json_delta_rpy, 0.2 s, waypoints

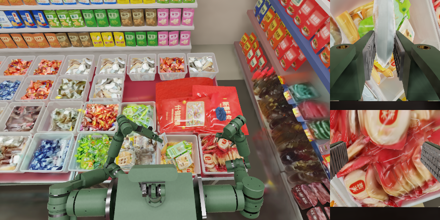R 383 -455 216, 5 -2 -100, -43 -90 0, 82. L 403 -9 243, -2 -59 -81, -46 -71 53, 19. Camera -114 -35 1403, 55 -1 -83, -3 -100 0

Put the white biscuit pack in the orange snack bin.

{"right": {"position": {"x": 0.0, "y": -0.1, "z": -0.1}, "rotation": {"roll": 0.1, "pitch": 0.0, "yaw": 0.0}, "grip": 1.00}, "left": {"position": {"x": -59.5, "y": -28.0, "z": -8.7}, "rotation": {"roll": -0.3, "pitch": 0.2, "yaw": -4.0}, "grip": 0.20}}
